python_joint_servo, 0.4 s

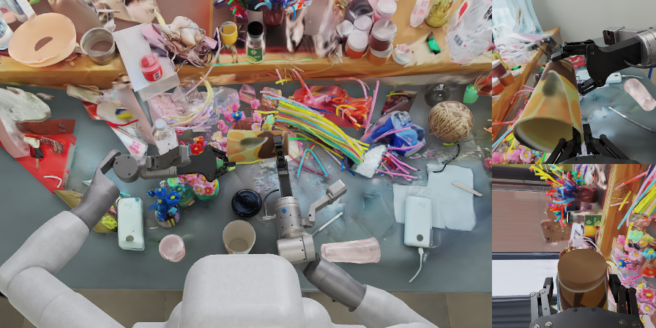R joints 6 29 -52 -119 93 -46 -25, 463 -71 281, 99 12 -9, -7 -13 -99, 72. L joints -46 51 68 -83 -55 -20 -50, 437 42 255, 12 -99 -10, -98 -10 -15, 5. Camera 21 5 1315, 36 0 -93, 1 -100 0
right.servo_j([0.100, 0.497, -0.901, -2.081, 1.629, -0.803, -0.441])
right.gripper.move(0.072)
left.servo_j([-0.797, 0.897, 1.194, -1.457, -0.953, -0.350, -0.871])
left.gripper.move(0.005)

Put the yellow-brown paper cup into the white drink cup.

right.servo_j([0.069, 0.518, -0.915, -2.115, 1.606, -0.822, -0.445])
left.gripper.move(0.002)
